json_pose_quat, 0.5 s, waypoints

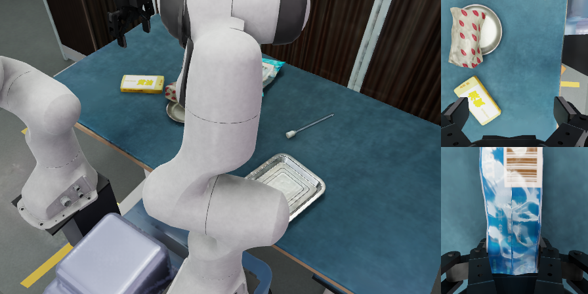R 386 -13 28, -1 -1 -100, -49 -87 1, 38. L 329 252 304, -1 1 -100, -100 1 1, 85. Camera -306 -473 909, 55 38 -75, 57 -82 0
{"right": {"position": [0.386, -0.013, 0.028], "rotation": [0.003, 0.967, -0.254, -0.002], "gripper": 0.038}, "left": {"position": [0.329, 0.252, 0.304], "rotation": [0.002, 0.704, -0.710, -0.006], "gripper": 0.085}}

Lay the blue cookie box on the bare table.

{"right": {"position": [0.387, -0.014, 0.025], "rotation": [0.003, 0.967, -0.255, 0.000], "gripper": 0.078}}
